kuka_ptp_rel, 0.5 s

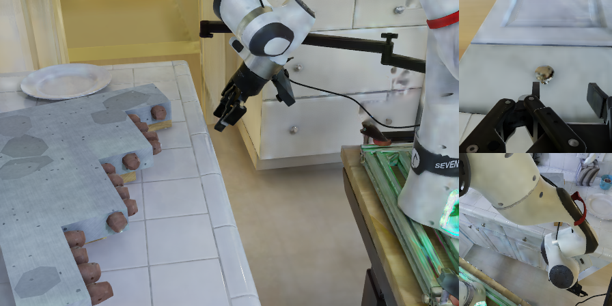R joints -7 27 -35 -135 113 151 -144, 398 -365 -71, 53 -12 -84, 1 99 -14, 57. Camera 449 866 569, -5 -86 -51, -100 6 0

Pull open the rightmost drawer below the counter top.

PTP_REL {A1 -0.75, A2 -0.28, A3 0.67, A4 0.03, A5 -0.09, A6 0.28, A7 -0.25}
GRIP(57.3)
